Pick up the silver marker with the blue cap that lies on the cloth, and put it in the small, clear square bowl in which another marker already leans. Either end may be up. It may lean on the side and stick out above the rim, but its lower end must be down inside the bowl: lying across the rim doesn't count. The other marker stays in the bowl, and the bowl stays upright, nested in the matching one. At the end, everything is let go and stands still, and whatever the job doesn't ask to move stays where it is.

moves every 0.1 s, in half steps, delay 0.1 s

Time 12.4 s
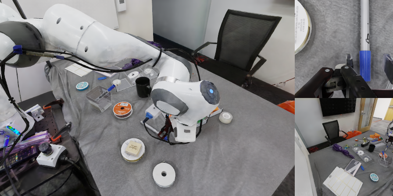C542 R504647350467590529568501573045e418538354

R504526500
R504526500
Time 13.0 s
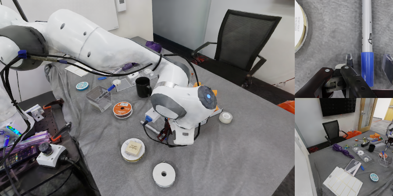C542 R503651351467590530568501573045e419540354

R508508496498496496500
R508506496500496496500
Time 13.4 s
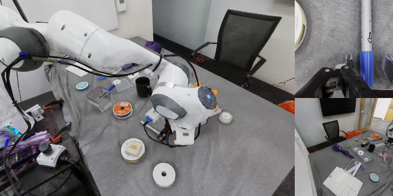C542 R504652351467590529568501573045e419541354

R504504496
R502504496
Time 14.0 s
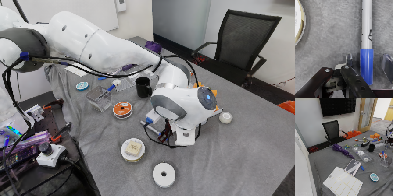C542 R504653350468590529567500574045e419542354

R500498500498500500460
R500498500498500500460
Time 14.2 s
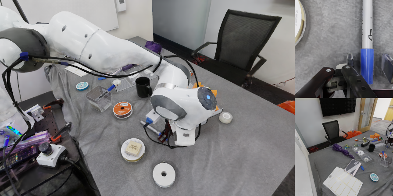C542 R504653350468590529567500574038e419542354

R498500500498500500467
R498498500500500500477
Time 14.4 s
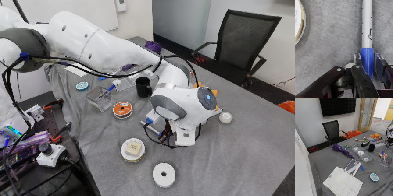C542 R505652350468590529567500574020e419542354

R498500500500500500484
R498500500500500500484
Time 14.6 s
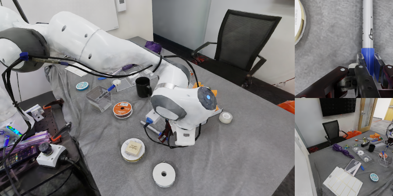C542 R505652350468590529567500574017e419542354

R498500500500500500484
R498500500
R498500500
R498500500
R498500502
R496452502
R494404502
R482362508498502500490
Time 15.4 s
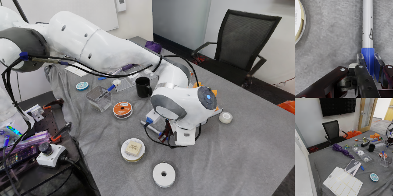C542 R505651350469591529567499574017e419540354

R466332512
R434328523496504504490
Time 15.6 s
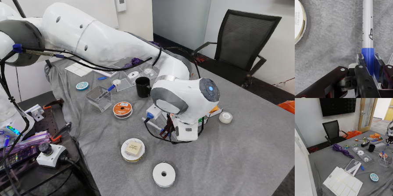C542 R507643350471591529567498574017e418535355

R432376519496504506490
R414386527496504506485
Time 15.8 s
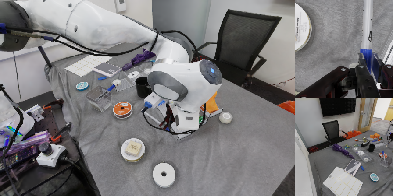C542 R506631351473592529567497574011e415526356

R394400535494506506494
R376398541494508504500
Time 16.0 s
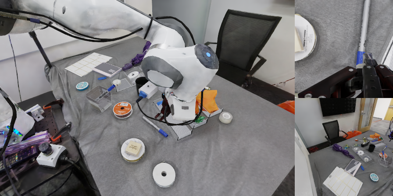C542 R502623353472592529567497574001e411517358

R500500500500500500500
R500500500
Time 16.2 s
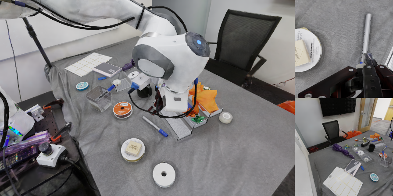C542 R496617356472592528567498574000e407510360

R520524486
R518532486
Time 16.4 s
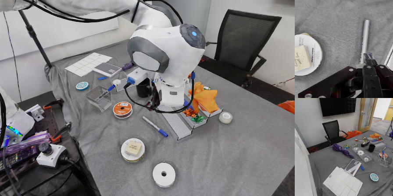C542 R495615357473592529567497574000e405507361

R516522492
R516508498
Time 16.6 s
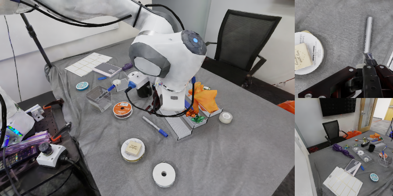C542 R495618355472592528567498574000e406509360

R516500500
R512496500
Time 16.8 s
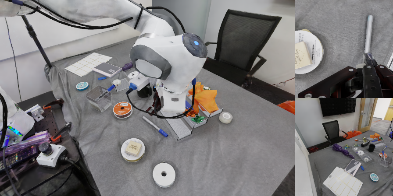C542 R496618355472592528567498574000e407510360

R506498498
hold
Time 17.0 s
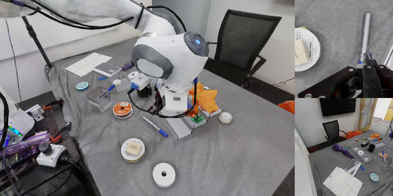C542 R498618355473592528567497574000e407510360

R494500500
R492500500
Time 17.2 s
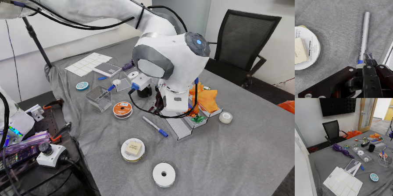C542 R498618355473592529567497574000e408511359

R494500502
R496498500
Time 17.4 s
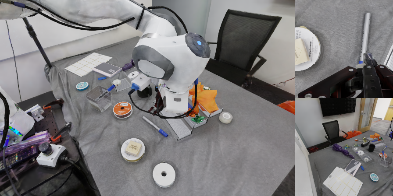C542 R498618355472592529567497574000e408511359

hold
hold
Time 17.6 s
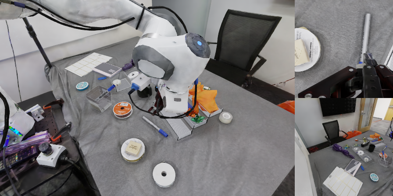C542 R498618355472592529567497574000e408511359

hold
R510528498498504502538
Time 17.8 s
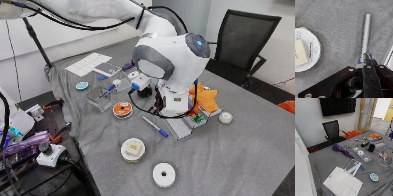C542 R498618355472592529567497574000e408511359

R520556496498508504538
R530582496498512504536
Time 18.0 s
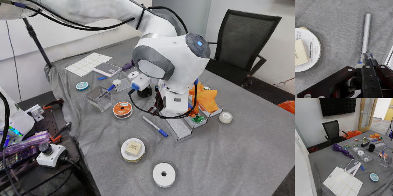C542 R498619355472591529567497574007e408512359

R530574498498510504526
R532580500500512502517
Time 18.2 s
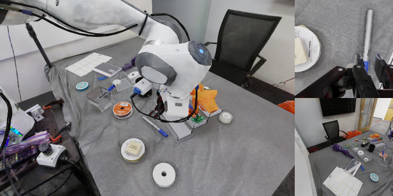C542 R498624355470591528568499573026e410515359

R536582502500514500508
R538584504500516500500
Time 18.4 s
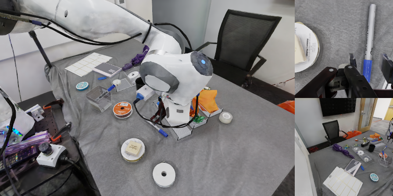C542 R499630354469591529569501572038e413520358

R536572504500514498500
R532566504500512498500
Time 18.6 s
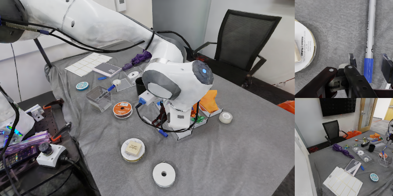C542 R500636354469590529571502571038e414525358

R530558504500508496500
R528550504500508496500
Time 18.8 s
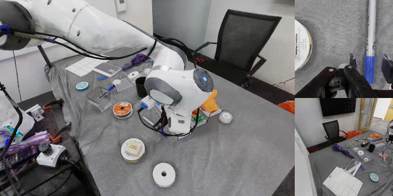C542 R501641354469590529572502570038e416529357

R526544506500508496500
R522538506500508496500
